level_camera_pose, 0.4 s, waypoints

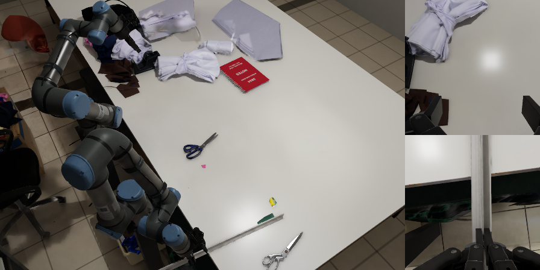R -50 1537 564, 21 97 10, 42 0 -91, 3. L -355 1148 1545, 40 89 23, 52 -2 -85, 88. Camera 1566, 0 77 63, 100 0 0
R488884391521597510542500409003 L411787636540589523552498415088

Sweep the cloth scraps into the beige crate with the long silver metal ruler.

R486884403519598510548500412000
